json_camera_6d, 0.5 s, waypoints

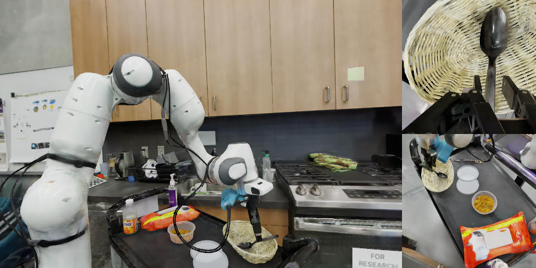R 206 366 705, 21 98 1, 13 -4 99, 32. Camera 467, -4 -100 -3
{"arm": {"position": [0.206, 0.366, 0.705], "rotation": [-0.968, 0.210, 0.139, 0.133, -0.040, 0.990], "gripper": 0.032}}

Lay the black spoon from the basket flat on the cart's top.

{"arm": {"position": [0.215, 0.382, 0.706], "rotation": [-0.967, 0.211, 0.142, 0.137, -0.041, 0.990], "gripper": 0.032}}
